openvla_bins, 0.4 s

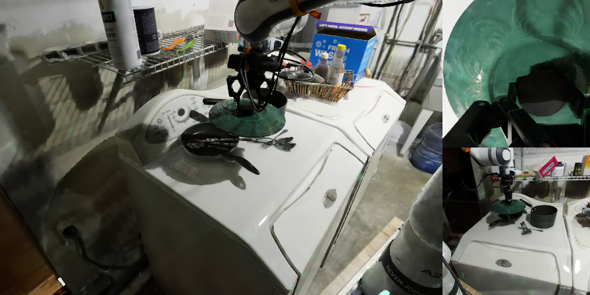R 84 -123 789, -2 83 56, -99 -9 10, 54. Camera 541, 1 -81 -58

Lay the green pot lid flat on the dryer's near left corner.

115 152 103 128 127 128 41
